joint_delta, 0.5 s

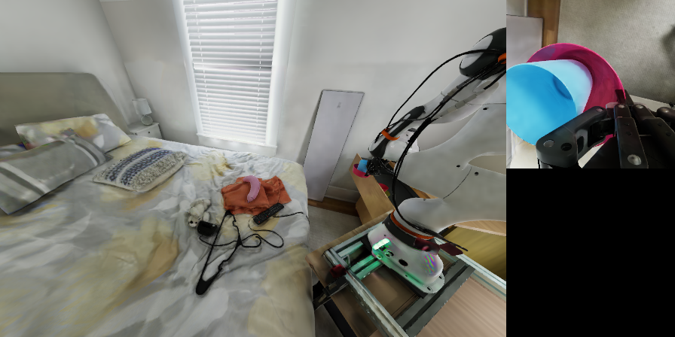R joints -74 14 24 -151 -6 179 -105, 333 -353 149, 22 -12 -97, -82 52 -25, 2. Camera -56 649 693, 75 -36 -56, -41 -91 3

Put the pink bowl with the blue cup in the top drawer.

R385548523538502500429498
